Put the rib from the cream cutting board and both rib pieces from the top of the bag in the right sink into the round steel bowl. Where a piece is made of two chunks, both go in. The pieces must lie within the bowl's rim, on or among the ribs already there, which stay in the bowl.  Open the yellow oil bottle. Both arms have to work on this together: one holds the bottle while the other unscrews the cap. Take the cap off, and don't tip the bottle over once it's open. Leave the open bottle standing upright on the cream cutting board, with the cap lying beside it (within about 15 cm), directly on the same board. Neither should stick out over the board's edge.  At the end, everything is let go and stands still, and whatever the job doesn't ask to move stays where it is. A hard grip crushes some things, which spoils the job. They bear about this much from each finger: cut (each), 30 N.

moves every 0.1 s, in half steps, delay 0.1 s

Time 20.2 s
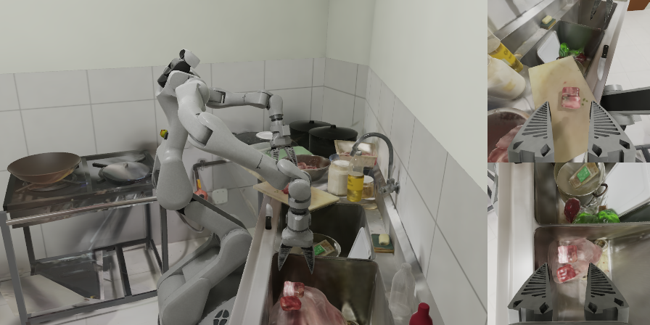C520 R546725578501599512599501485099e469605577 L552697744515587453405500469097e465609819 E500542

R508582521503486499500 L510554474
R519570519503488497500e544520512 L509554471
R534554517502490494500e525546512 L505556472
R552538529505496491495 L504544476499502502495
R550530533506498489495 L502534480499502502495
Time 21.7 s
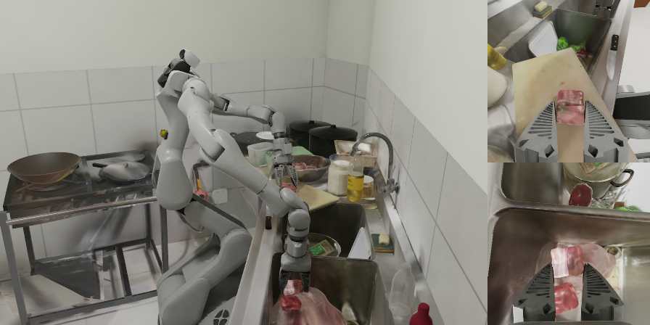C520 R547748583500599513600500494075e474618582 L554713736515587453405500470070e470615814 E500542

R500500500500500500494 L500502500500500500494
R500500500500500500494 L500500500500500500494
R499500502500500500494 L500500500500500500494
R499500502502500501495 L500500500500500500494
R500500500500500500507 L500500500500500500494
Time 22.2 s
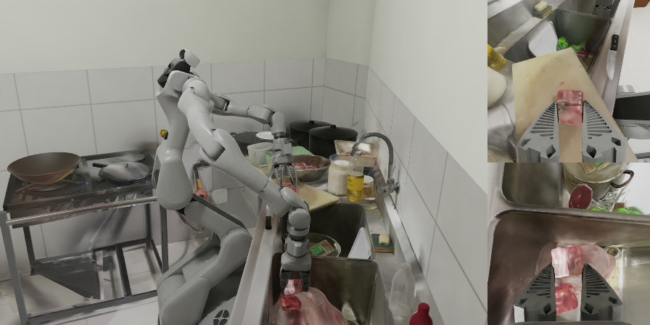C520 R547748583500599514600500494071e475618582 L554713736515587453405501470060e470615814 E500542

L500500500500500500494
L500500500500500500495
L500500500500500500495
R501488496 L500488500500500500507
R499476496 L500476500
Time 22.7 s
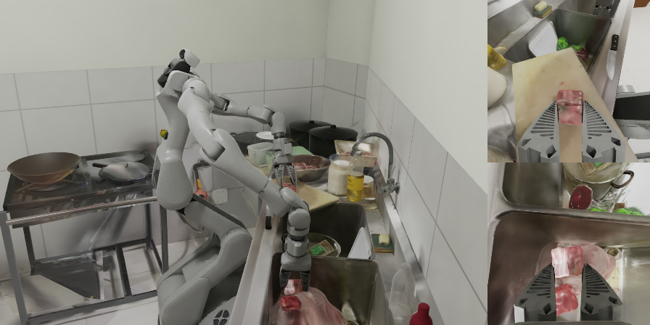C520 R548746583501599514600500494071e474617582 L554713736515587453405501470060e470614814 E500542

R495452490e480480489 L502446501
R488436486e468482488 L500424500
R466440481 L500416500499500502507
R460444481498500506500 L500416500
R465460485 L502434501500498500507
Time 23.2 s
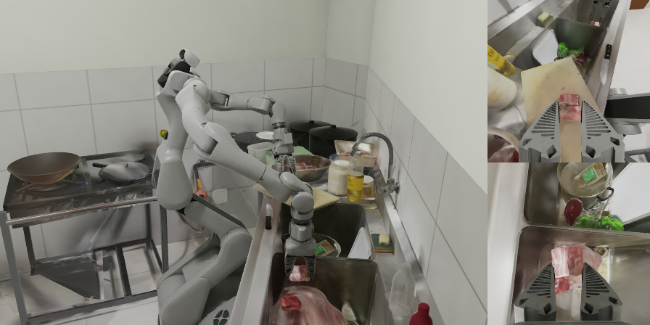C520 R551728581504599514600497494071e470612579 L554696736515587453404500470054e470609816 E500542

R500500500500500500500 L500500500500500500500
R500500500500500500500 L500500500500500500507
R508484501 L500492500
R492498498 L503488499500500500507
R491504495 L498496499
